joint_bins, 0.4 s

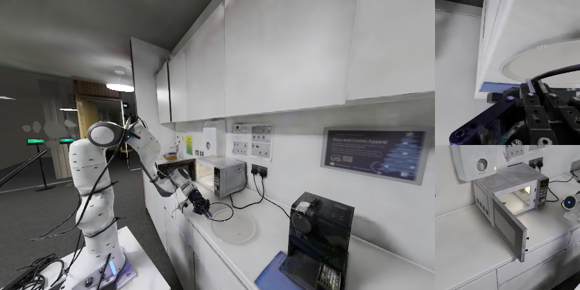R joints -14 -2 -7 -146 -85 131 133, 407 -308 68, 3 -82 -57, 100 5 -3, 6. Camera -68 -763 562, 76 63 -14, 64 -77 -1

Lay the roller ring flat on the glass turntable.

121 146 121 146 134 129 126 1
